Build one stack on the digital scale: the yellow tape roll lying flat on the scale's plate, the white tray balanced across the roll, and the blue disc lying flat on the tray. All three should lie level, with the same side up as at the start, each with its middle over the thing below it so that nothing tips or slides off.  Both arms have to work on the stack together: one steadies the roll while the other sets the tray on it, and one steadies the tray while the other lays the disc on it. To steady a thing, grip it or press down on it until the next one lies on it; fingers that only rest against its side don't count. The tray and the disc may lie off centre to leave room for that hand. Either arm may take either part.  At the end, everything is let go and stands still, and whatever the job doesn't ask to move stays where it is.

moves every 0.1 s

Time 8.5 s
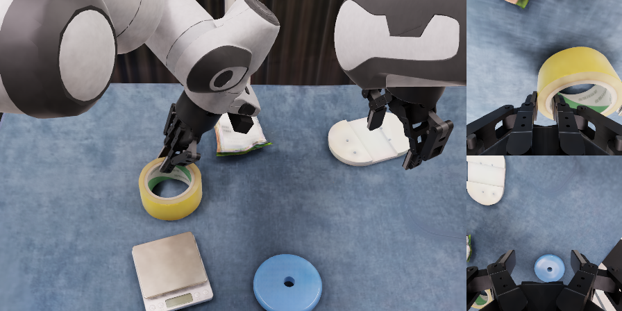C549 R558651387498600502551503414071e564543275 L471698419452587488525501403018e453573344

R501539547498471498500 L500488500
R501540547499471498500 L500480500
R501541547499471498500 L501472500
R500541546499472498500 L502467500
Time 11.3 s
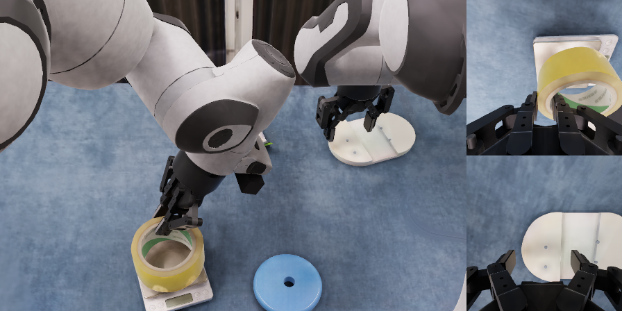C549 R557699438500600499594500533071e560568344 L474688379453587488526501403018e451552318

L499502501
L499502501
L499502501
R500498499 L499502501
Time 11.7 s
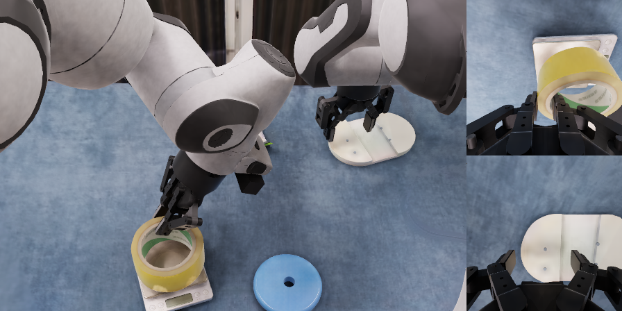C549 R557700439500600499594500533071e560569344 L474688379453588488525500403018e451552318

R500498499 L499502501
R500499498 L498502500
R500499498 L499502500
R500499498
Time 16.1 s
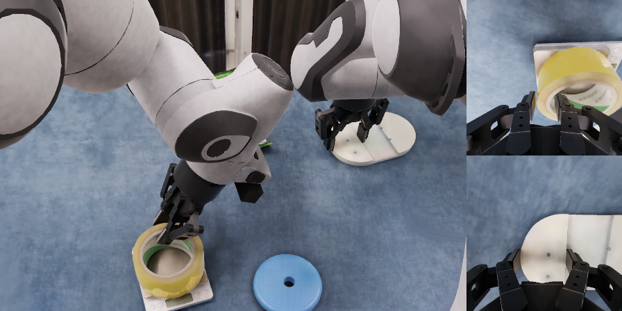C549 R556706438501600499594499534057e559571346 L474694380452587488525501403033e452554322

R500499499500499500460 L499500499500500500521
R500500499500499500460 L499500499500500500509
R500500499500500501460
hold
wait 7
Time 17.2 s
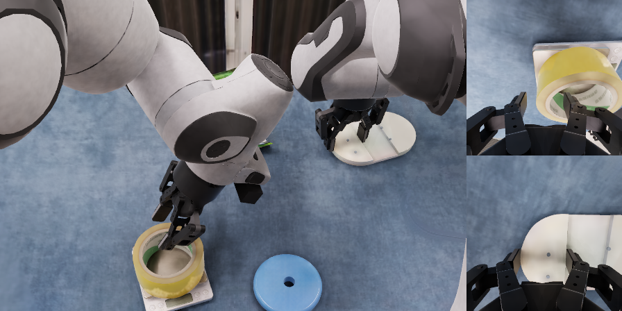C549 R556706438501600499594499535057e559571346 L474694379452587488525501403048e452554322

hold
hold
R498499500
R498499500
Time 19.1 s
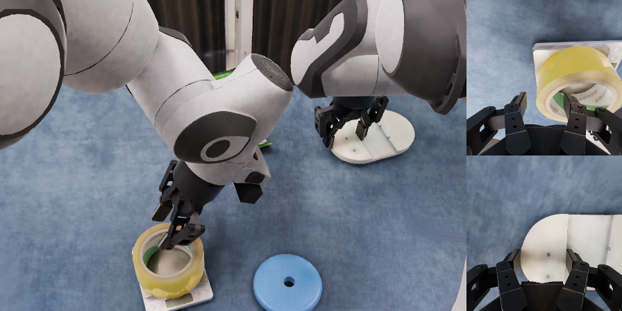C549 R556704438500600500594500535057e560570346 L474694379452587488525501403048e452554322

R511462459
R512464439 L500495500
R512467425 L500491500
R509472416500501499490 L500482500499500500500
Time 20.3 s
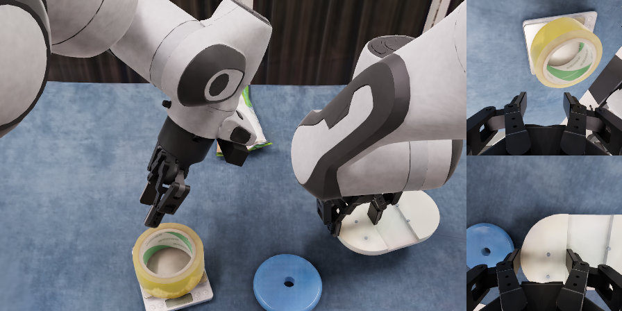C549 R550688379500600496594501534057e559544300 L470681380457584467524475406048e449554322

R443480447504503500490 L511509505479498492460
R436481458503503500490 L513510502485499493460
R432482465503503499490 L513508500489499494468
R427483474502504499490 L512506499491499495483
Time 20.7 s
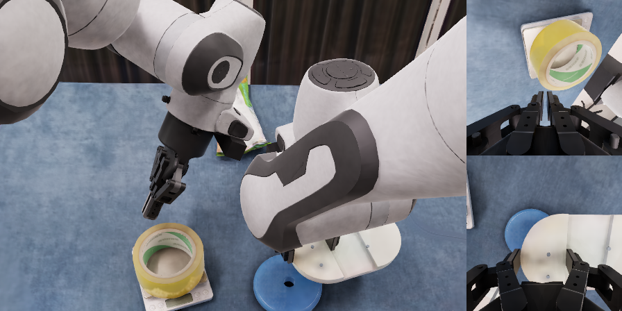C549 R528684364500600499594500533057e557543285 L470684382459580457523464410004e449558329

R425485481501504500490 L511504498492498495493
R422487486500504500490 L510503498493498495500
R420488491500504500490 L510503498493498495500
R417492495499504500490 L510503498493499495500
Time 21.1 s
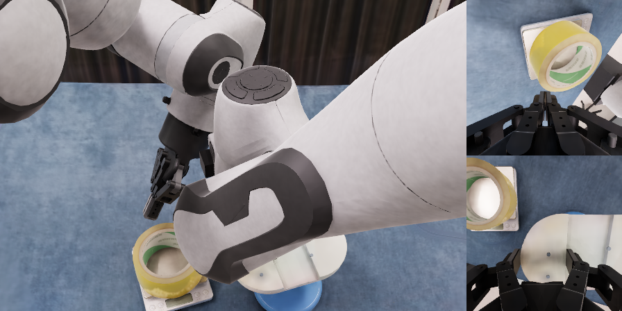C549 R506680359501600502595499531057e554543282 L470684382459580456523463410001e450559330

R415497497498504500490 L510503498493499495499
R416505499497503500490 L510503498493499496499
R419511502497503499490 L510503498493498496499
R430517505498503499490 L508503500494498496499
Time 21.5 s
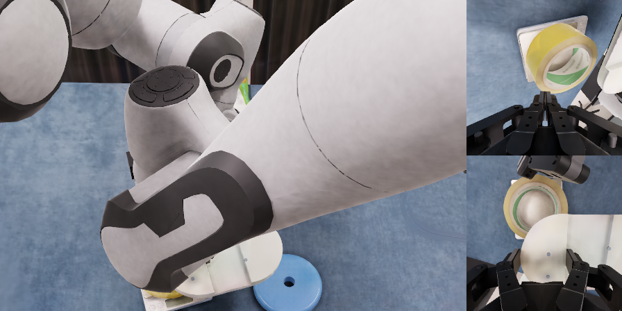C549 R483679356499600501595500530057e549544290 L472684381461580454523460412001e450559331

R440520507498503499490 L506502501496499497499
R458519509498502499490 L503501501
R471516510
R482510510 L501498499
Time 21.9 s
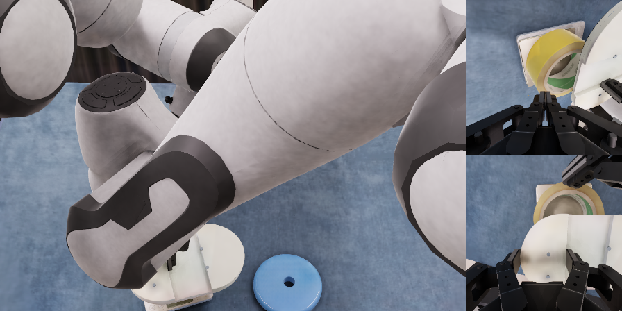C549 R472683356499600498596502529057e544546302 L473685382463579451523456413001e450561333

R489505509502502498490 L500498499
R493502509503502498490 L500498499
R494501508503502498490 L499498499
R495501507503501499490 L499498499
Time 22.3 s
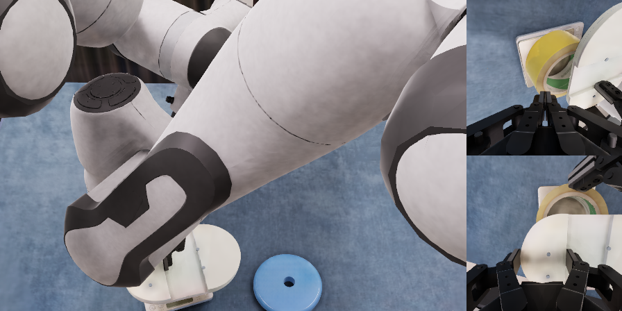C549 R471684357499600498596501528057e543547304 L473685382463579451523456413001e450561333

R495501507 L498498499
R495501506 L498498499
R496502505 L498498499
R498502503 L499498499
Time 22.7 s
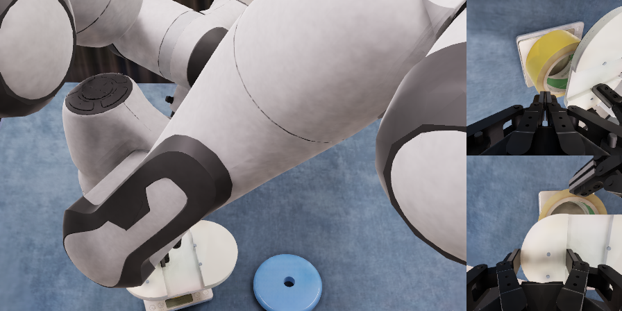C549 R470684358500600500596500528057e543547304 L473685382463579451523456413001e449561333

R499502502 L499498499
L499499498
L499499498
L499500498
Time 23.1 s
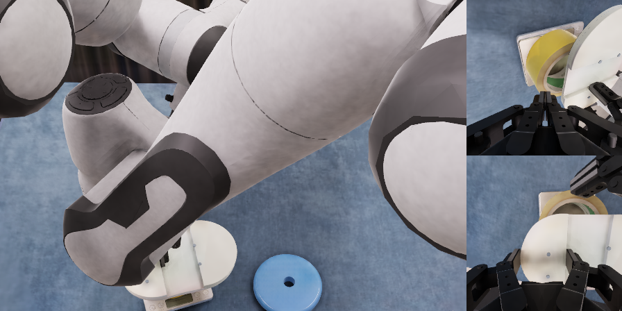C549 R469684359500600500596500528057e542548306 L473685382463579451523457413001e449561333

L499501498
L499501498
hold
hold
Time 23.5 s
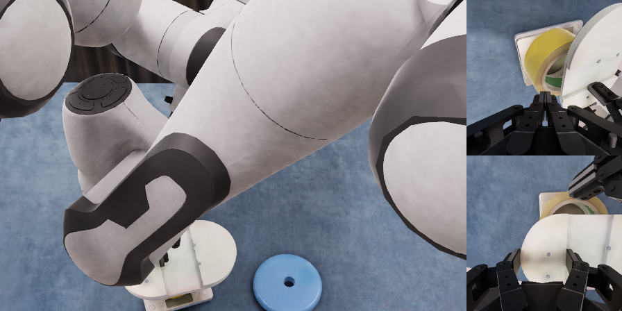C549 R469684359500600500596500528057e542548306 L473685381463579451523456413001e449561332

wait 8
R501500500 L501502501
L501503501
R501502502 L501505501
R501503503 L501507501
R501504504 L500509501
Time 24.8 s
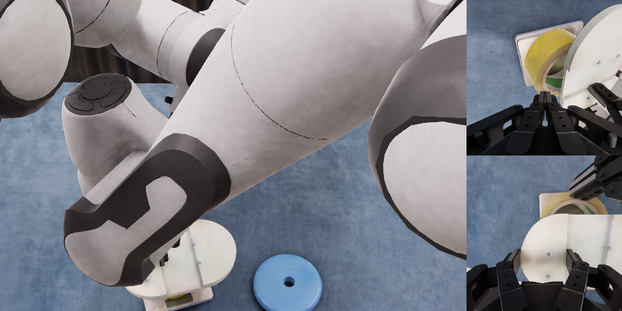C549 R469684359500600500596500528057e542548306 L473685381463579451523457413001e449561332

R501505504499501499490 L500510501
R501507505 L500512501
R500508506 L500513502
R500510506 L501514502
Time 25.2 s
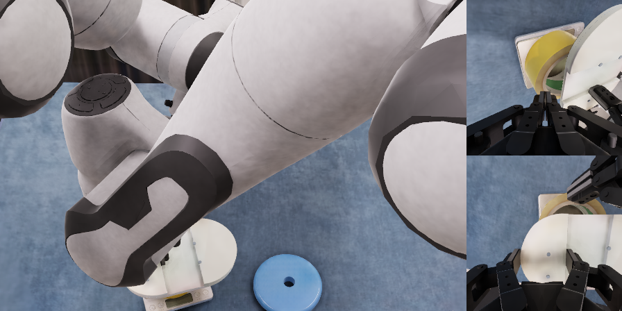C549 R469684360501600501596499528056e542548306 L473686381464580451522457413001e449561333

R499511505 L501515503
R498512504 L501515503
R498513504 L501515504
R497513504 L500512504
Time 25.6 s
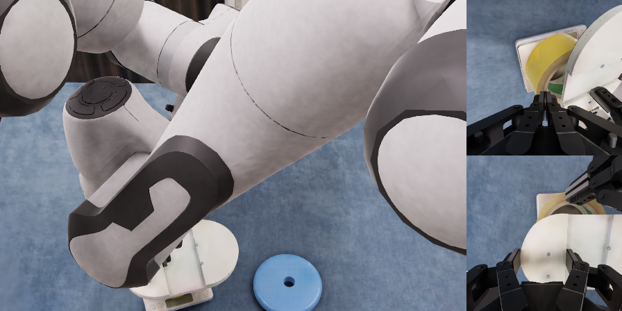C549 R470686360501600501596499528056e542548307 L473688381464580451523457413001e449561333

R497513505 L500510504
R497512504 L500510504
R497511504 L500510504
R497510504 L500510504
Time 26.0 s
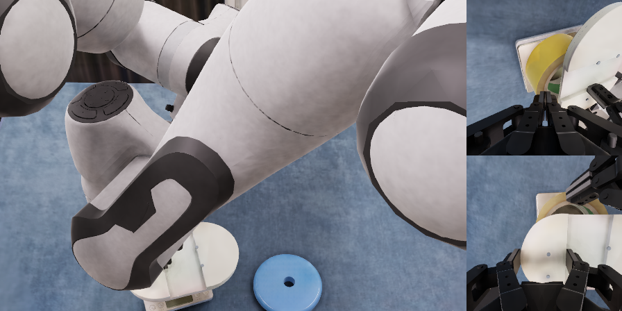C549 R470687360501600500596499528056e541549308 L473688381464580451523457413001e449561333

R497508504 L500510504
R497508504 L500510504
R496507504 L500510504
R496507504 L500510504
R496506504 L500510504
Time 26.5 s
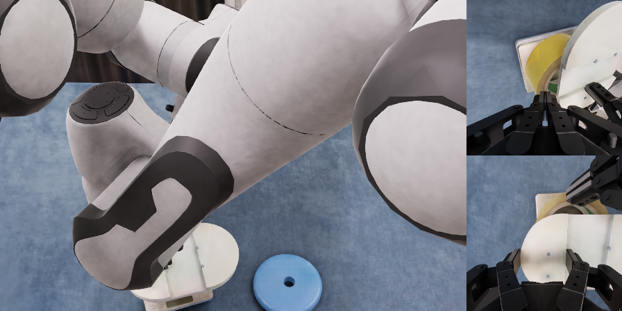C549 R470688360501600500596499527056e541549309 L473688381464580451523457413001e449562333

R496505503 L500510504
R497503502 L500510504
L500510504
L500510504
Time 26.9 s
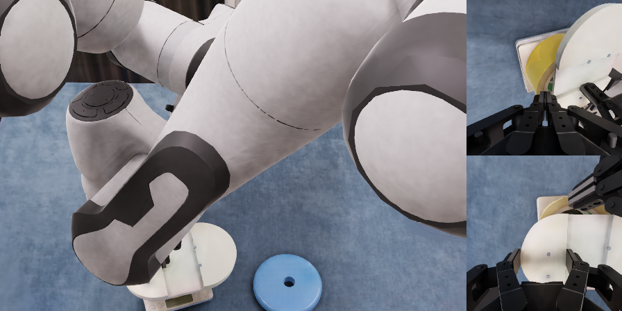C549 R469689361501600499596499527056e540550311 L473688381464580451523457413001e449562333

L500510504
L500510504
L500510504
L500510504
L500510504
L500510504
L500510504
L500510504
L500510504
L500510504
L500510504
L500510504
L500510504
L500510504
L500510504
R501501499500500500514 L500510504
R501501499500500500512 L500510504
R501501499500500500512 L500510504
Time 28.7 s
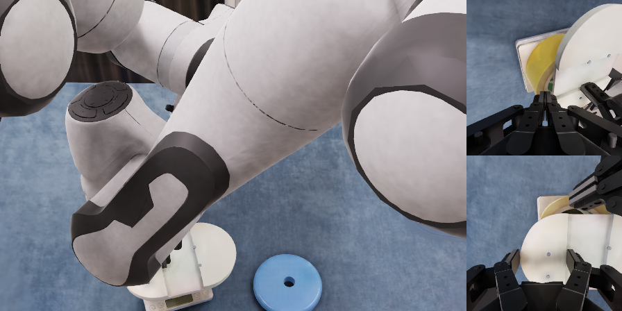C549 R469690361501600499596499527064e540550311 L473688381464580451523457413001e449562333

R501500499500500500509 L500510504
R501498501 L500510504
R500496503 L500510504
R500496503 L500510504
R500496503 L500510504
R501496503 L500510504
R501496503 L500510504
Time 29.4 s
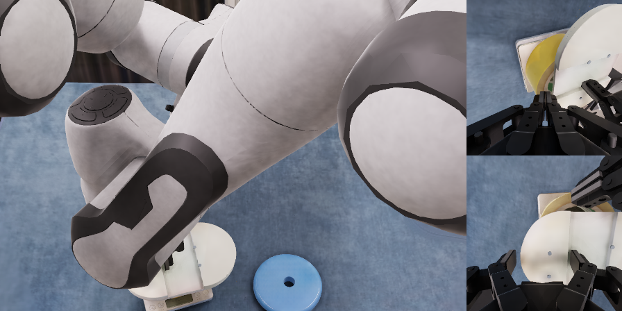C549 R469690360501600499596499527069e540550312 L473688381464580451523457413001e449562333

R501496502 L500510504
R501496502 L500510504
R501496501 L500510504
R501497501 L500509504
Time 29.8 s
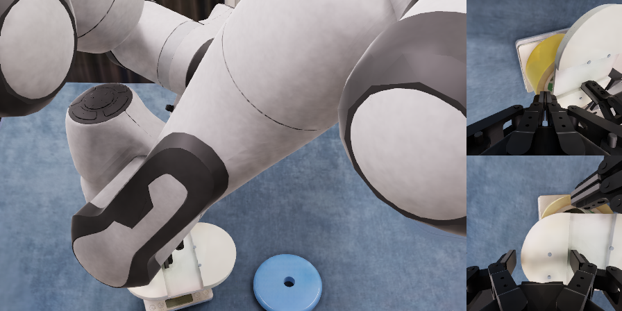C549 R469690361501600499596500527069e540550312 L473688381464580451523457413001e449562333

R502498500 L500508505
R502499499 L499502506
R502499499 L499496507
R502495498 L497487508500499501499
R502490498 L494478509500497501499
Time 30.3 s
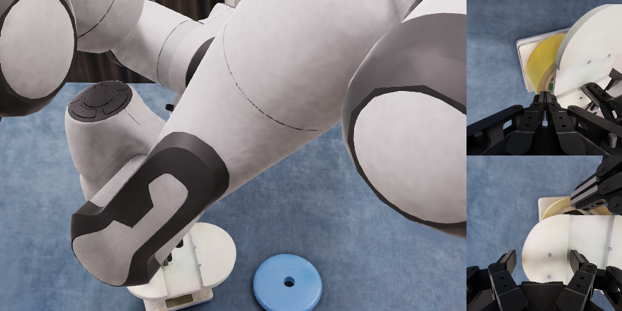C549 R469689361500600500596500527069e541550310 L473688381464580451523457413001e449561333

R505478497498501500500 L488475508500491501499
R507467496496502500500 L484473503501486500499
R517462489491504501500 L479476498501479499499
R527462483487505502500 L476479493501475497499
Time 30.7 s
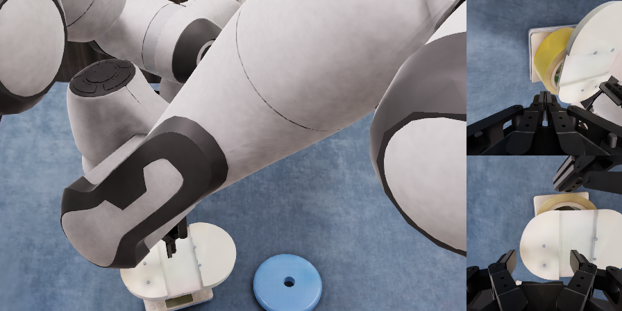C549 R471681361501600495597500523069e543547304 L469684384470581449535460415001e447560332

R542474473484507502500 L473483489502473497499
R554487465483508503500 L473486487502472497499
R562500461482509503500 L475488487504472497499
R566507461481509503500 L477489487504472496499
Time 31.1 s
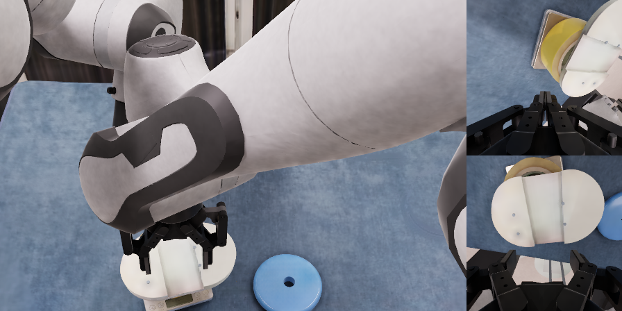C549 R487677352499598479599504513069e549544294 L461682383487582445556460427001e442557328

R566509475481509504485 L482490486505472496499
R564509488481510505485 L487489485505472496499
R560508509480510506485 L497489482505473497499
R557508523480511506500 L506489479505473497499
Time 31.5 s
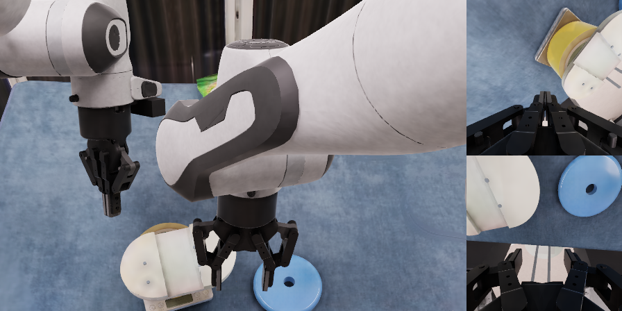C549 R509679349495592462600506500054e553544293 L456681380504585447573461444001e438553323

R552514531479511507500 L515489477505473497499
R548521536478510507500 L520489476505473497499
R541535531478509506500 L521489475505473497499
R535546526477508505500 L520489475505472497499
